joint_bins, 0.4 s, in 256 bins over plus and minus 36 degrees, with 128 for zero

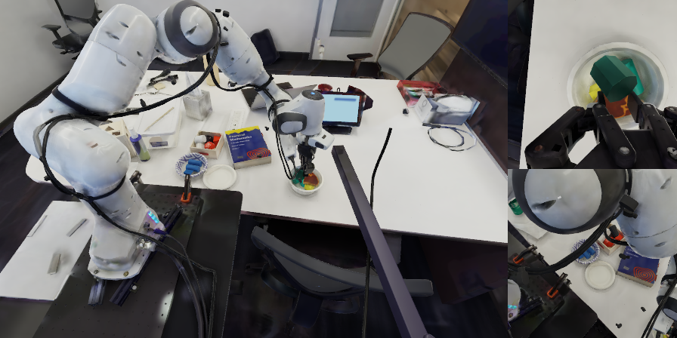R joints -26 56 -32 -101 39 148 -2, 338 -544 107, -6 -7 -100, 98 20 -7, 34. Camera -322 -387 850, 66 5 -75, 8 -100 0

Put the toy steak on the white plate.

131 130 136 118 128 162 116 1
